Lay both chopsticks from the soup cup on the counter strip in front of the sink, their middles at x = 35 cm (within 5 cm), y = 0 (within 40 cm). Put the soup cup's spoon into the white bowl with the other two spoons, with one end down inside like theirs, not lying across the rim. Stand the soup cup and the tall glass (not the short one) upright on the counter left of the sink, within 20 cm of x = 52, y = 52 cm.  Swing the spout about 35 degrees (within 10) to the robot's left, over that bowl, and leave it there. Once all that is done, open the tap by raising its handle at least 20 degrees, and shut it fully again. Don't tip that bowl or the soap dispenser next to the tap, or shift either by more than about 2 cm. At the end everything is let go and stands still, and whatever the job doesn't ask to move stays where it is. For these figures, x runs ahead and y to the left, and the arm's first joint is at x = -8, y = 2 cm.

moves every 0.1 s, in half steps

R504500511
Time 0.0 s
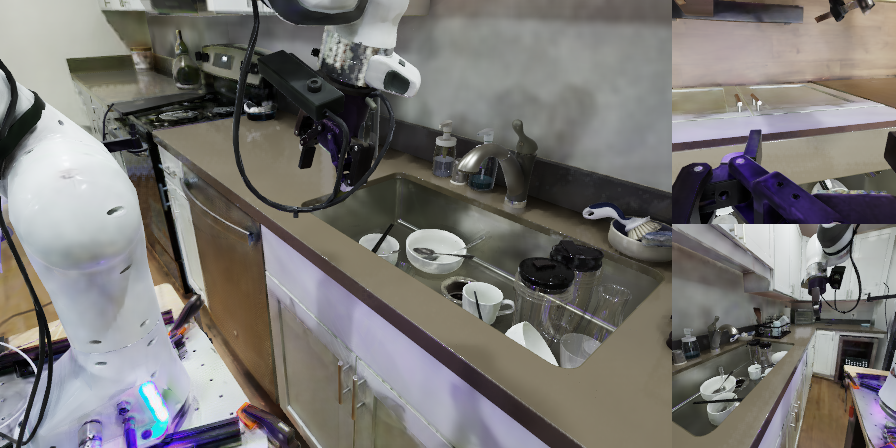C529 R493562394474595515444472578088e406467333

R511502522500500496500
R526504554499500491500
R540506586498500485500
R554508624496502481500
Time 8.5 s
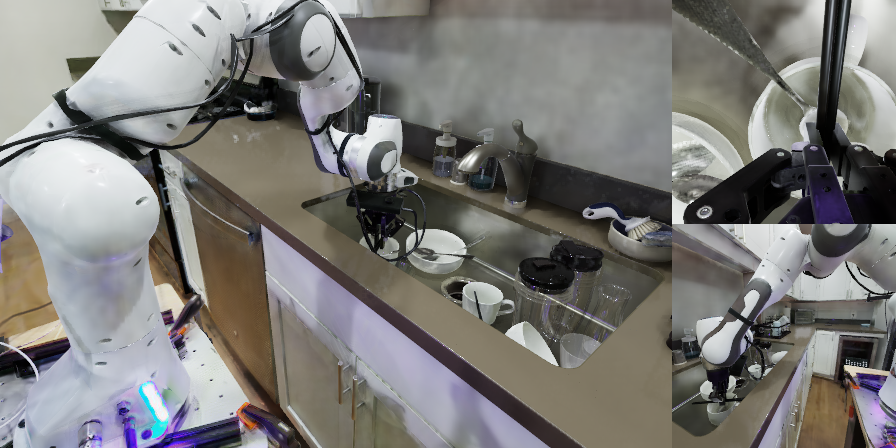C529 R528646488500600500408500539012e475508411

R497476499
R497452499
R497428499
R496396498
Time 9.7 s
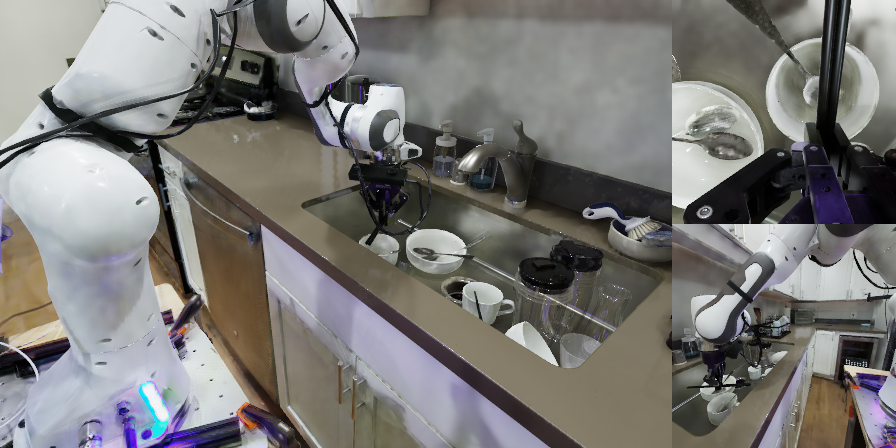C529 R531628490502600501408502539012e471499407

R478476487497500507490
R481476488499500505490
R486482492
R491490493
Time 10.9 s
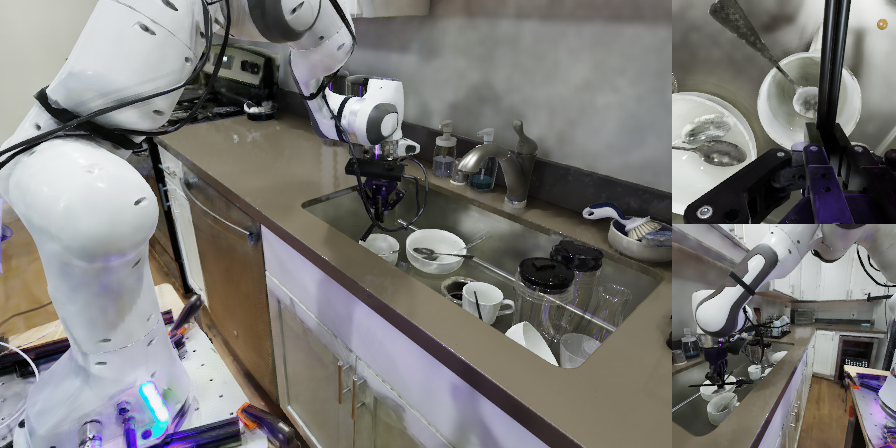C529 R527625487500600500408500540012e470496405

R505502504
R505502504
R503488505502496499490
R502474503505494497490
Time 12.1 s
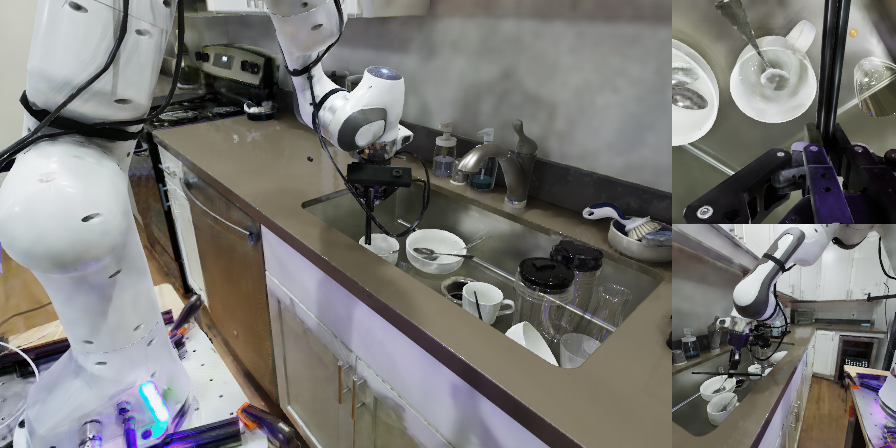C529 R518612477495595532400494503012e468479383

R445464412524466490490
R443464417528462492490
R452466424525466492490
R445466412528460500490
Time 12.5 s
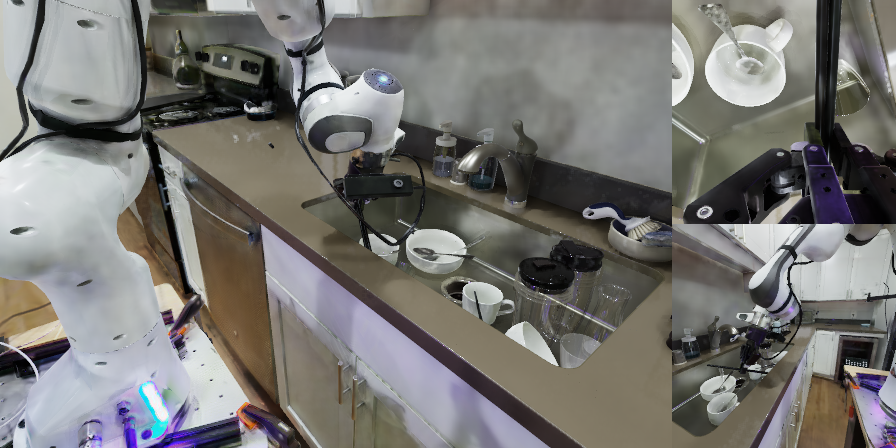C529 R511606468490588546401497483013e466473371

R449476419522466501490
R432474403527458510490
R438484421518468510490
R431488416520466514490
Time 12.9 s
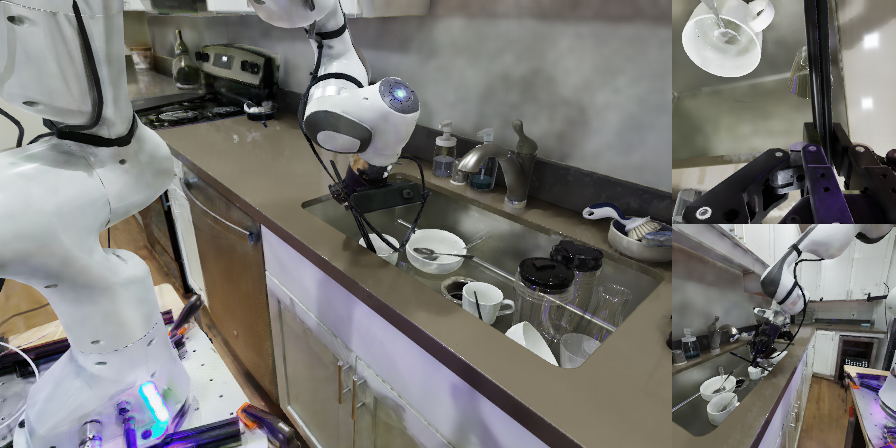C529 R506600459479579557407501464014e463470360

R421494412521460515490
R423506418519462516490
R429520428518466517485
R435550443511472519484
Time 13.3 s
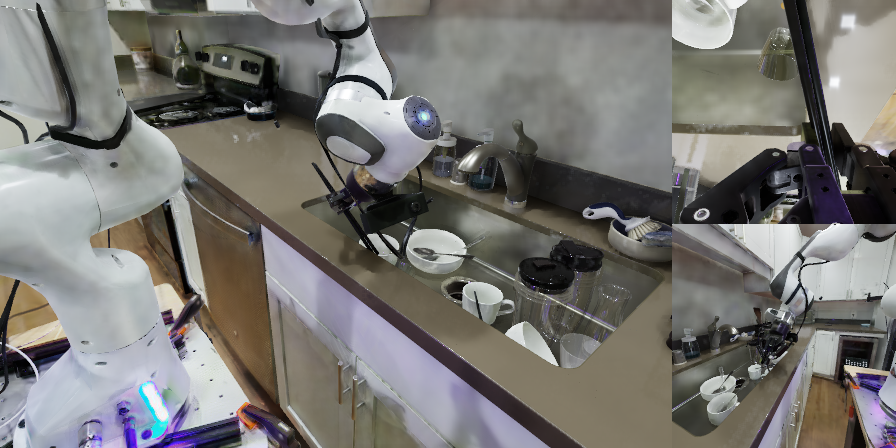C529 R502599451466571562415506447017e462470355

R435578450508476521483
R437586461503480521490
R440586471502486522481
R443578476498490520480
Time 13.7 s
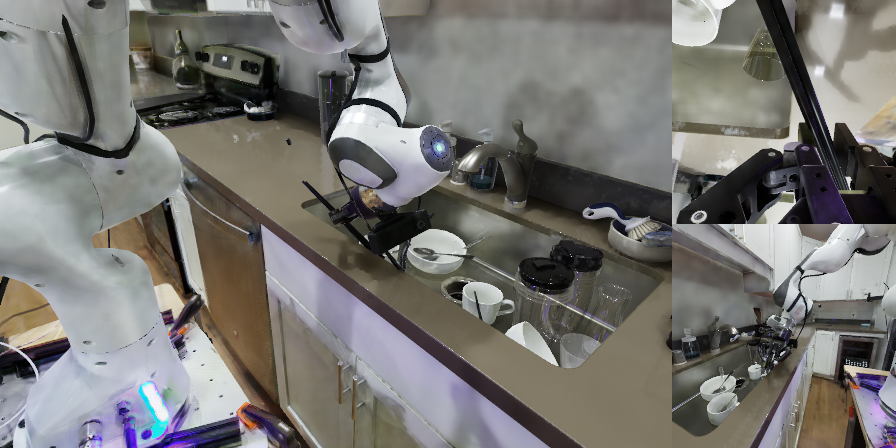C529 R501604448460566564419507441021e471475350

R443576476493492516479
R439566472489494513479
R436560468488494512490
R434554465487492513490
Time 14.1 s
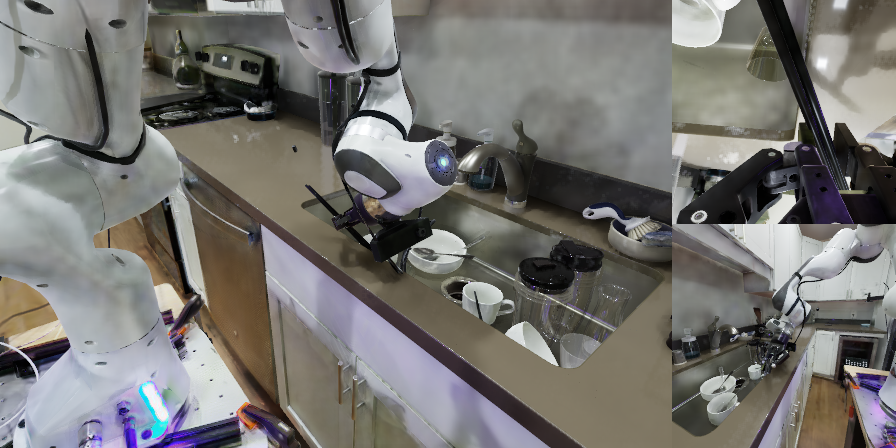C529 R502607450459563565419508442021e476479348

R433552463487492513490
R432550461487492513519
R432550461487492513519
R434550460487492513519
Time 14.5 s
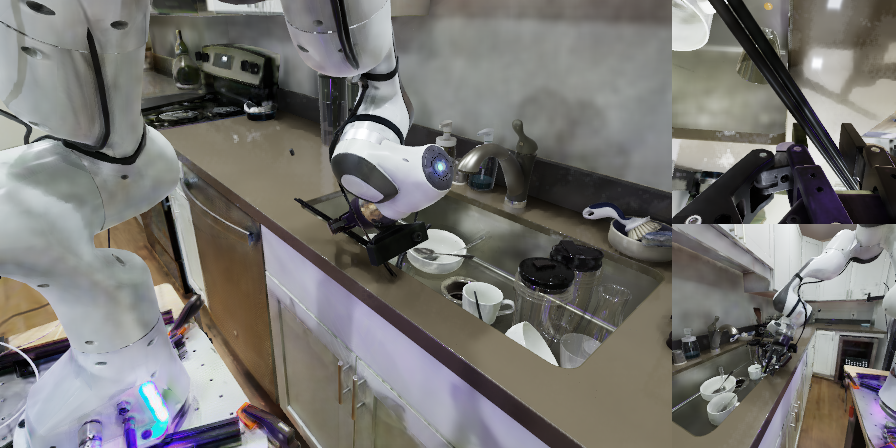C529 R498610448456564563420505440035e477479348

R452538471489494509510
R482518485493498504500
R513496506
R500500500500500500500
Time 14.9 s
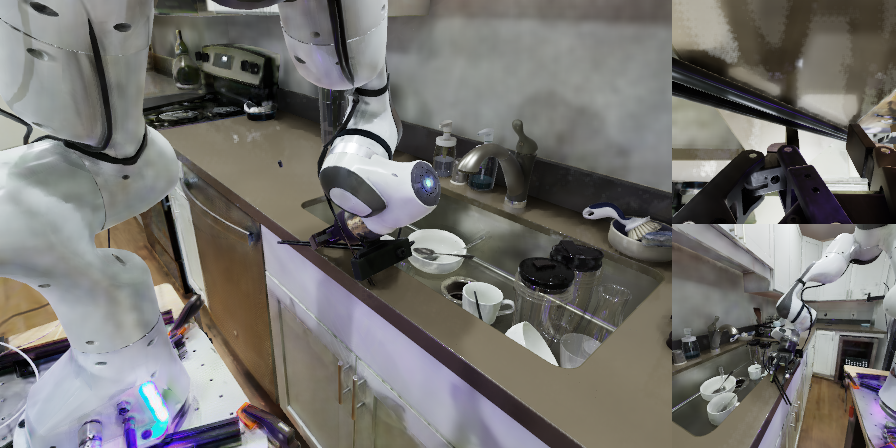C529 R490614444451564560422499438040e478480348

hold
hold
hold
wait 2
R503486501
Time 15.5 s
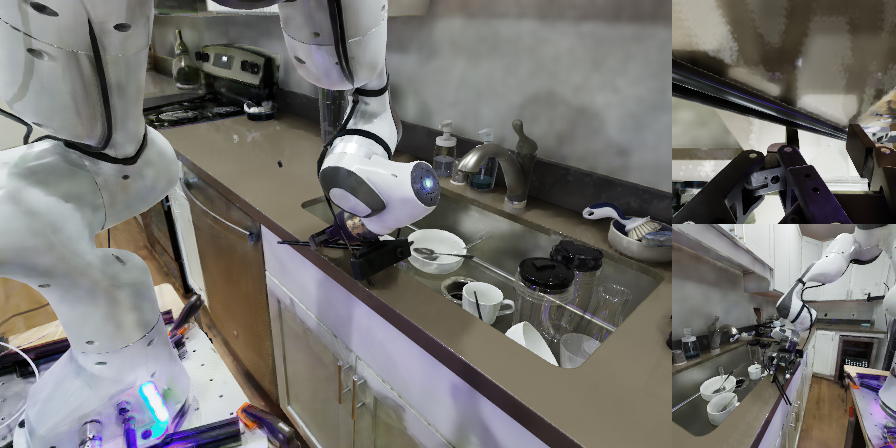C529 R490614444451563560422498438040e477480348

R503472501
R507456500497498495500
R516442500496494489500
R524442502488486477500
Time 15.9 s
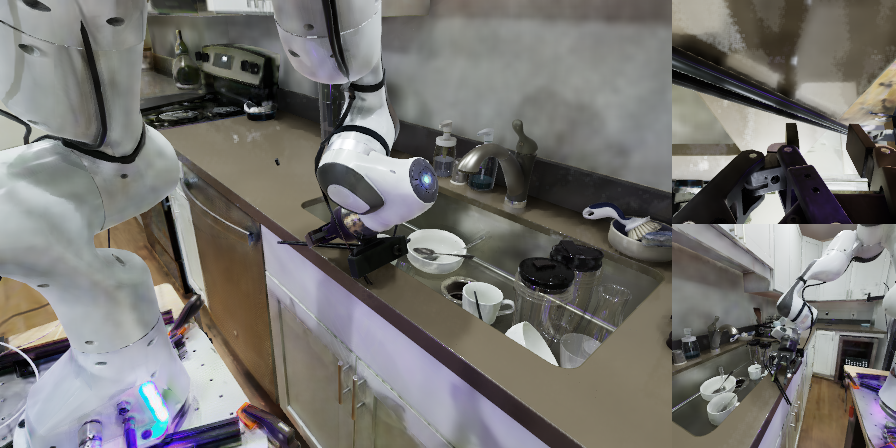C529 R488612443450564558423498436040e475478349

R529446501482478466500
R529450499473464451500
R531452498467454441500
R534450498461446432500
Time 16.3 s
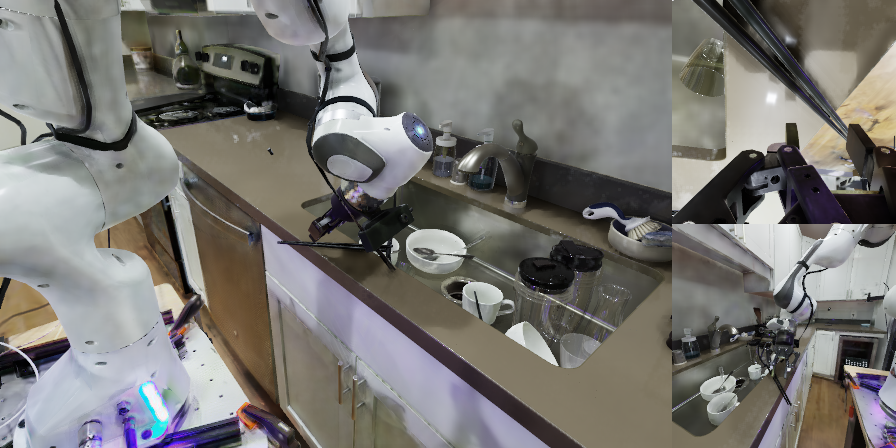C529 R490609442455578542437505423040e463470357

R538448501460442426500
R543444502461442423500
R547444504461444423500
R545448505467452429500
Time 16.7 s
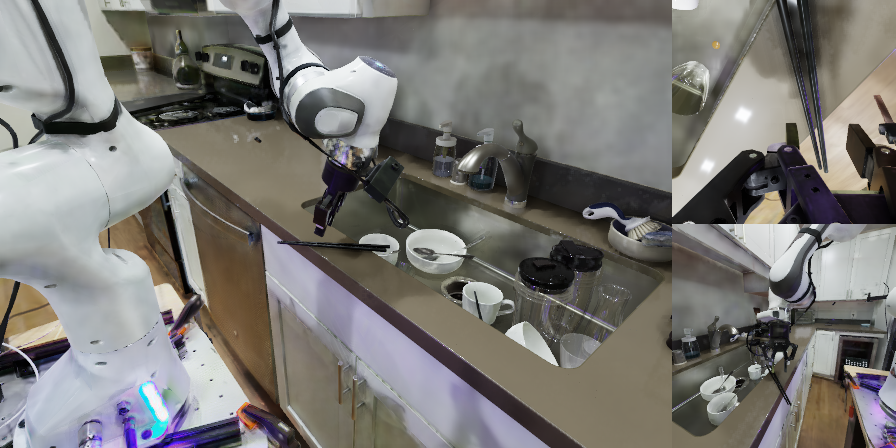C529 R492604440474596514466505406040e444465369

R542454507471458436500
R536462509480470451500
R531470509486478462500
R526476512496488474500
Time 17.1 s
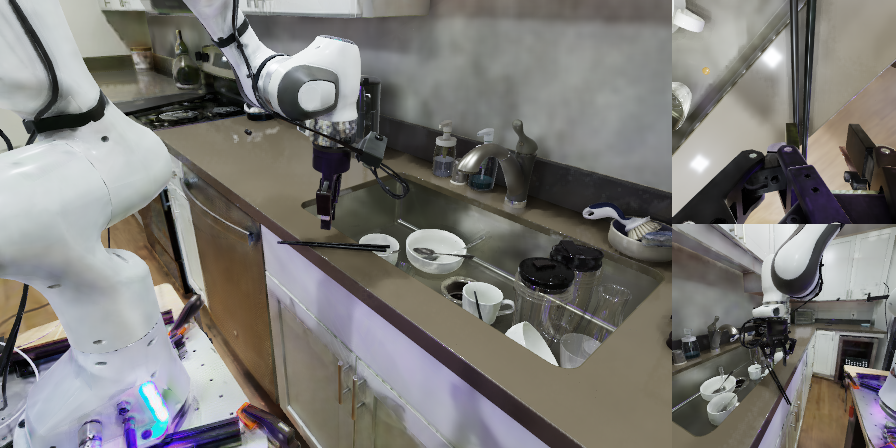C529 R495601439494600499482498402040e430464375

R522480517501494483500
R518482522504498488500
R517482525504498491500
R517482527505498492500
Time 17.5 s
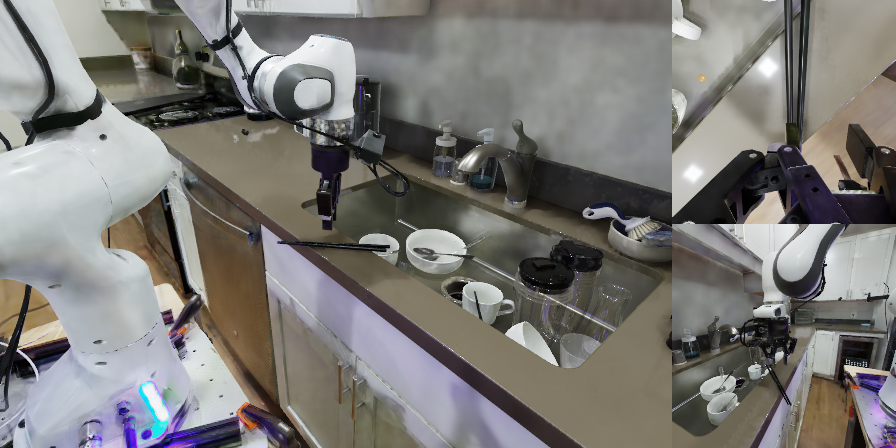C529 R496601438497600498483497401040e427464376

R515484528505498492500
R511484526505498492500
R508486521
R504490514
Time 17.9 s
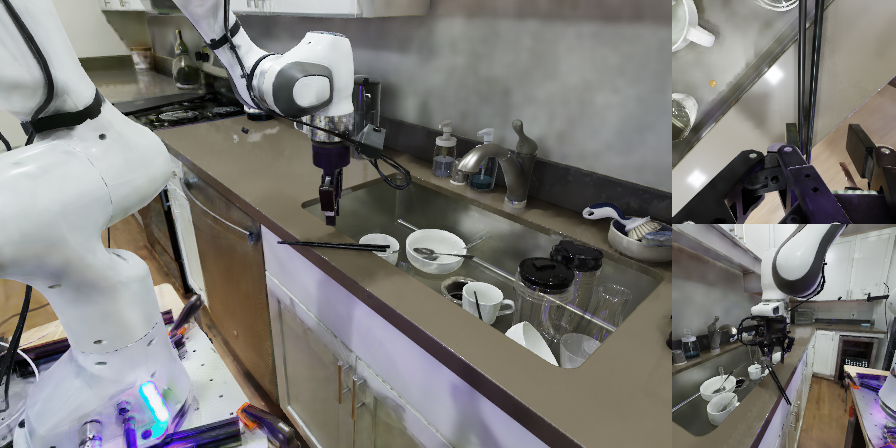C529 R497599440501600499484499401040e426464376

R501494509
R499498505
hold
hold
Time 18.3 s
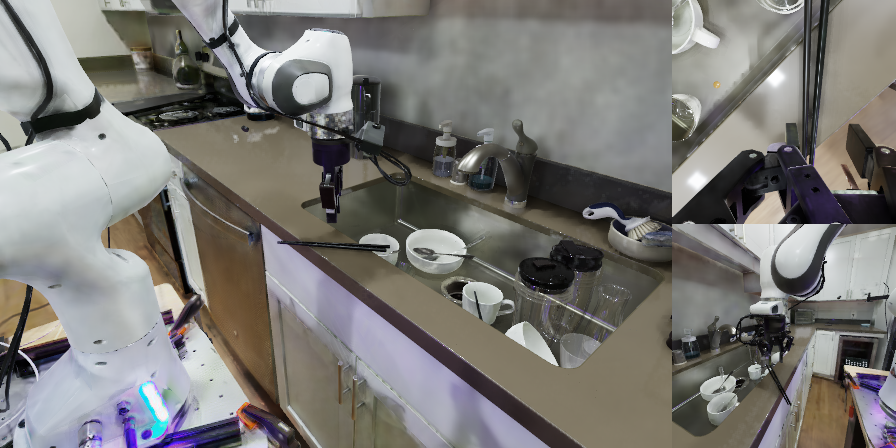C529 R498598441502600500485500401040e425465377

hold
hold
hold
hold
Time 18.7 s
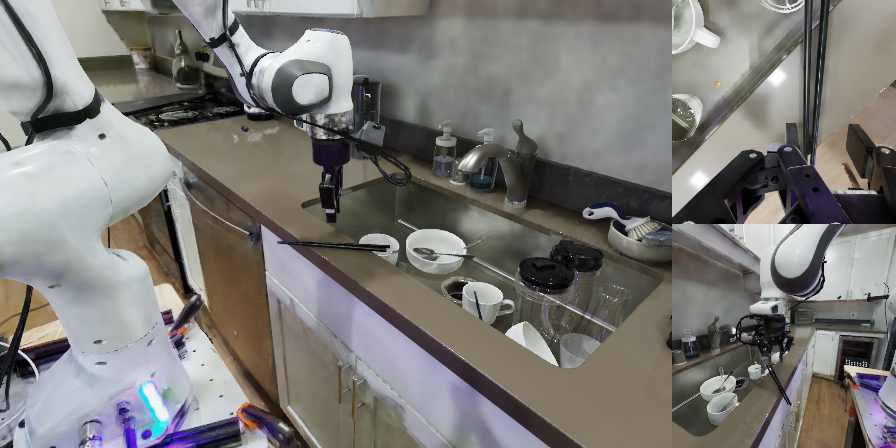C529 R498598442501600500484500401040e426465377

R499514498
R499526498
R499552498
R502562499
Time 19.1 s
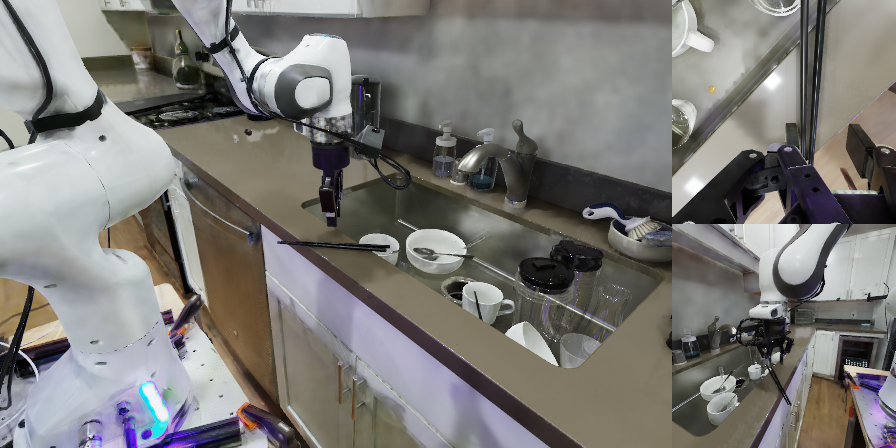C529 R498602440504600496484497401040e430465376

R498562504506500506500
R490556515513500511500
R486556520514500512500
R484556516511500510500
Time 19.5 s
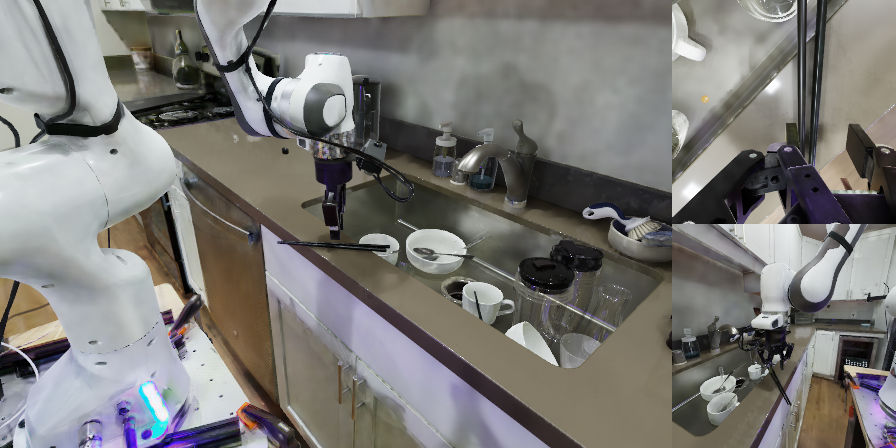C529 R499608440503600498483498401040e449466367

R483554515507500508500
R488546514503498505500
R493540511
R499528510
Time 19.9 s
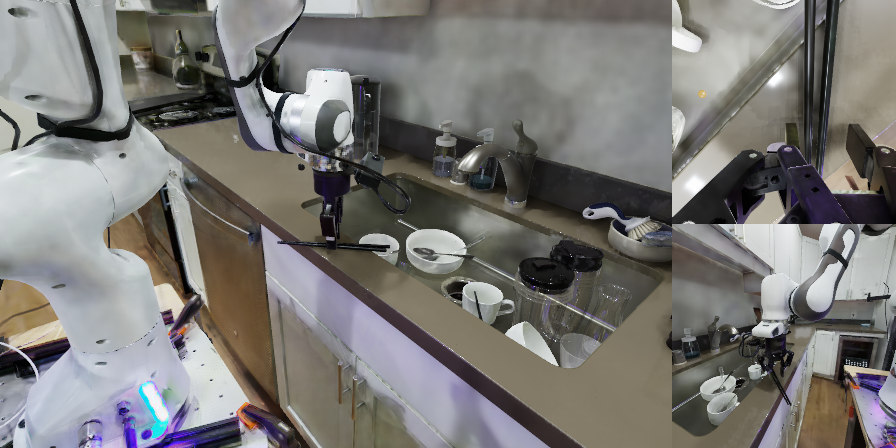C529 R497614440500600499483499401040e458469366

R501518509
R501512506
R502510503
R502510503502498499460
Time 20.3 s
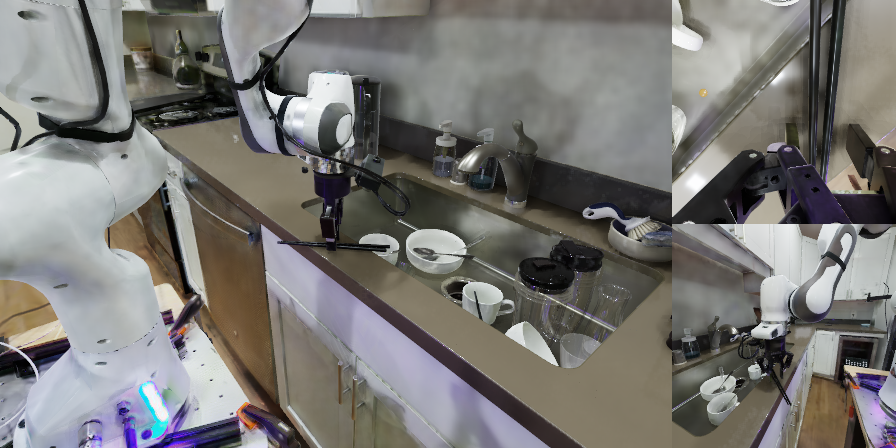C529 R497615441500600499483499401039e460470365

R501510502502498499460
R501508502502500499464
R499506503502500499474
R500504500500500500484
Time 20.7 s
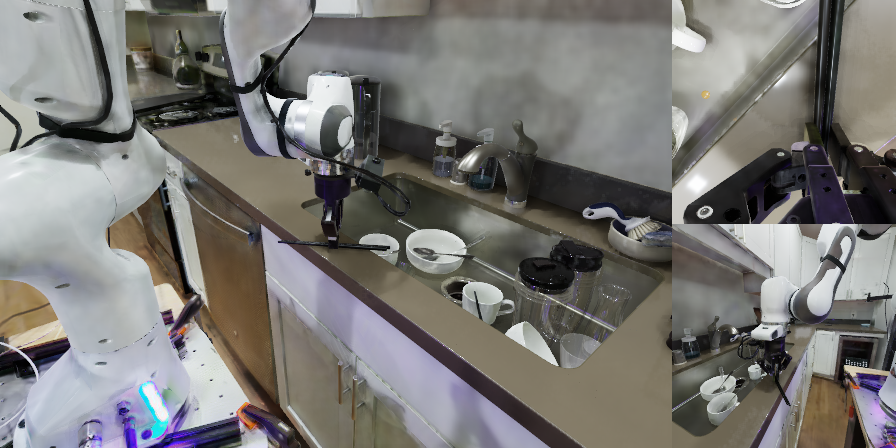C529 R498616442501600500484500401012e461470365

R499502498500500500488
R498502497500500500488
R498502497501500502488
R498502497
R498502497
R498502497
R498502497
R498494497
R498484497
R496468498
